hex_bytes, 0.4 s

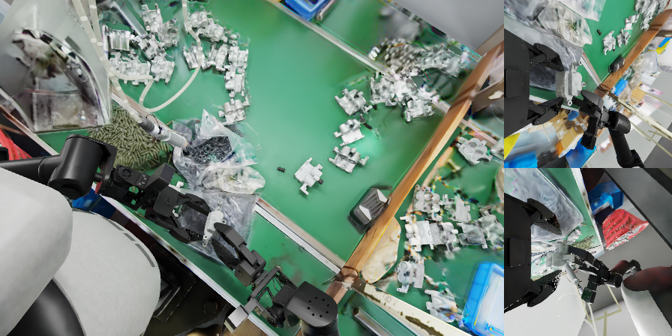R -105 772 -14, -72 20 66, 18 -87 47, 88. L -118 786 -5, 76 51 -40, -13 -49 -86, 66. Camera 915, 0 98 20, 100 0 0

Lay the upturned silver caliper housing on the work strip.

80880485F8048068037D3800800800800800800B8B
